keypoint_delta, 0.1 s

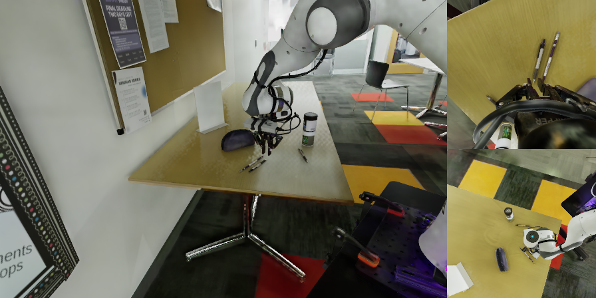R 161 503 948, -1 100 3, -82 -2 56, 25. Camera 563, -3 45 89, 100 6 0

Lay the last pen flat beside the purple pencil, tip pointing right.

R589487524526498499479500487
